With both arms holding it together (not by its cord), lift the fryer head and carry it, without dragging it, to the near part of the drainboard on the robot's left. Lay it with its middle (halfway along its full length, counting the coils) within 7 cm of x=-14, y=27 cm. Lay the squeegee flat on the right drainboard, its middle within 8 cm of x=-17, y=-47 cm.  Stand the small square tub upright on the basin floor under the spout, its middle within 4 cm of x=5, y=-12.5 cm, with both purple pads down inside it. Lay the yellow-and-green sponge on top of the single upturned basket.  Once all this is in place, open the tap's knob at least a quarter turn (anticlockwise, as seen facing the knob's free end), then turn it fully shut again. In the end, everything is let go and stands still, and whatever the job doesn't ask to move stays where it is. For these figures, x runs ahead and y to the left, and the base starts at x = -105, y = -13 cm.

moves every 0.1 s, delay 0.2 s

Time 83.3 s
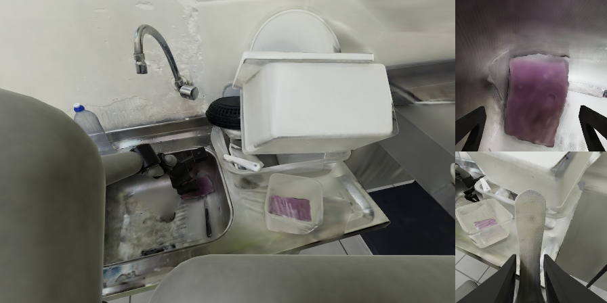C547 R605586303439532573577500564025e577597203 L472664367539589525539509408085e432563288

hold
L497501499
L497501499
L497501499
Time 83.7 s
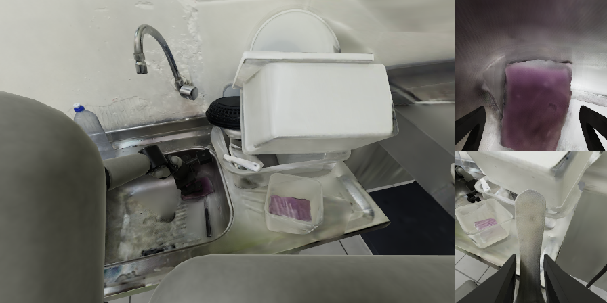C547 R605586303439532573577500564025e577597203 L474665368539589524538508408085e434566289

hold
hold
hold
hold
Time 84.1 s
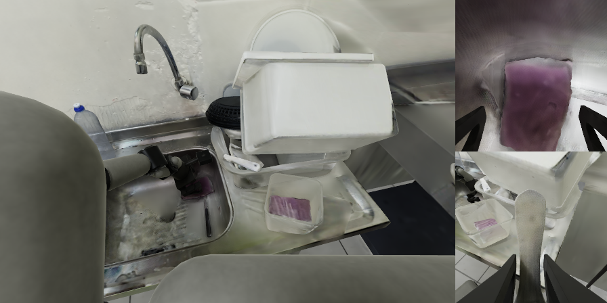C547 R605586303439532573577500564025e577597203 L473665367538589524538508408085e434566289

hold
L498502499499502502500
L497504498498505503500
L496505498498506504500
L501502500499505503500
L504501501499506502500
